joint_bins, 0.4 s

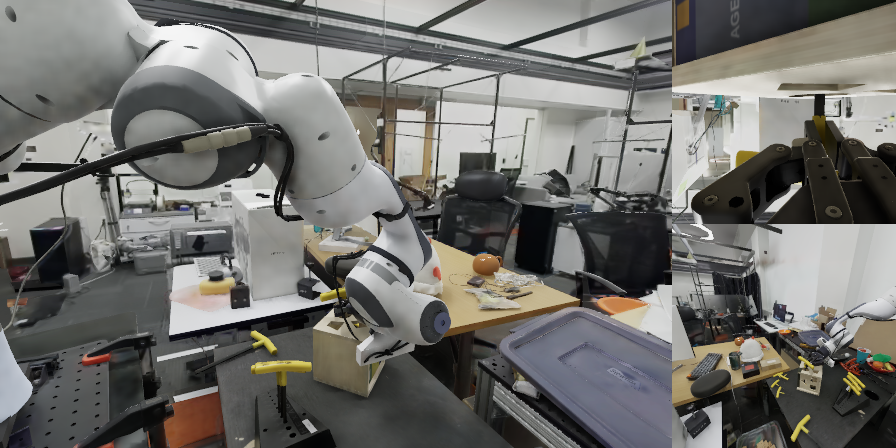R joints -41 70 32 -89 47 124 -142, 649 71 173, 18 93 -31, -98 19 2, 11. Camera 183 -544 547, 57 80 -21, 82 -58 0

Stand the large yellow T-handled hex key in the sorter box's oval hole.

128 128 128 128 129 129 127 1
